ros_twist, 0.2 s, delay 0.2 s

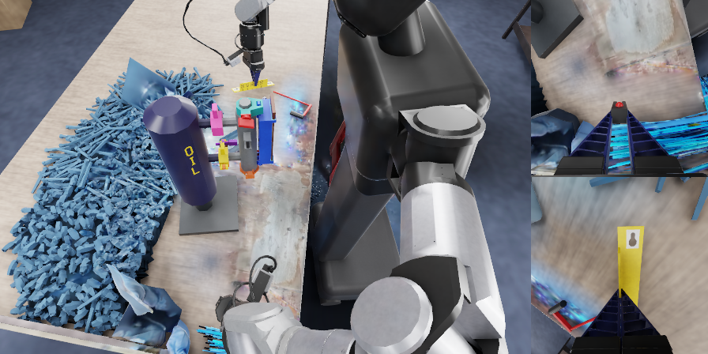R 274 -507 57, 4 25 -97, 39 -89 -22, 3. L 332 353 97, 10 -37 -93, -86 45 -26, 24. Camera 278 469 887, -3 -53 -85, -100 5 0

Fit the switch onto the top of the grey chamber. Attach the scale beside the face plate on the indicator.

right_twist: {linear: {x: 0.007, y: 0.162, z: 0.106}, angular: {x: 0.59, y: -0.24, z: 0.34}}
right_gripper: {position: 0.000}
left_twist: {linear: {x: -0.038, y: -0.109, z: 0.125}, angular: {x: -0.24, y: -0.66, z: -0.11}}
left_gripper: {position: 0.000}
